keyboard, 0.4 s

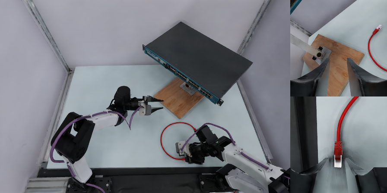R 191 905 239, -57 82 -2, -2 1 100, 29. L 54 726 449, 100 6 -2, -5 62 -79, 29. Camera 925, -2 83 56, 100 3 0

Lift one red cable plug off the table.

R> x1
